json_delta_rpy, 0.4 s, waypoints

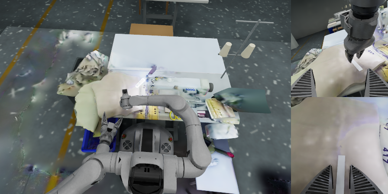R 546 195 68, 48 13 -87, 25 -97 -1, 40. L 364 261 177, 93 0 -36, -11 -95 -30, 118. Camera -124 14 1257, 52 2 -85, 6 -100 2

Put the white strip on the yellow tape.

{"right": {"position": {"x": -0.2, "y": 0.5, "z": -24.4}, "rotation": {"roll": -0.2, "pitch": 0.1, "yaw": -3.9}, "grip": 0.24}}
